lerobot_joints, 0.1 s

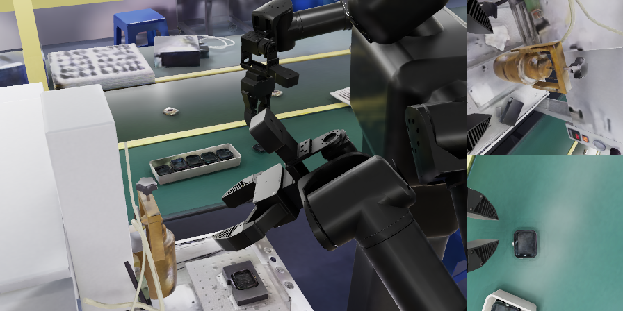R joints 64 -68 -55 -117 20 -33 79, 245 -458 57, -1 0 -100, 75 67 0, 26. L joints 3 48 22 -154 127 62 79, 363 219 231, 80 -15 -58, -17 -99 1, 94. Camera 353 897 765, -3 -86 -51, -100 3 0
{"right_j1.pos": 64.3, "right_j2.pos": -68.3, "right_j3.pos": -55.4, "right_j4.pos": -116.6, "right_j5.pos": 20.3, "right_j6.pos": -33.4, "right_j7.pos": 79.2, "right_grip.pos": 27, "left_j1.pos": 3.2, "left_j2.pos": 47.6, "left_j3.pos": 21.6, "left_j4.pos": -154.4, "left_j5.pos": 127.0, "left_j6.pos": 61.8, "left_j7.pos": 78.9, "left_grip.pos": 100}

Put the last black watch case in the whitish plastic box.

{"right_j1.pos": 64.3, "right_j2.pos": -68.8, "right_j3.pos": -54.2, "right_j4.pos": -124.2, "right_j5.pos": 20.5, "right_j6.pos": -26.8, "right_j7.pos": 80.1, "right_grip.pos": 27, "left_j1.pos": 3.2, "left_j2.pos": 47.6, "left_j3.pos": 21.6, "left_j4.pos": -154.4, "left_j5.pos": 127.0, "left_j6.pos": 61.8, "left_j7.pos": 78.9, "left_grip.pos": 100}
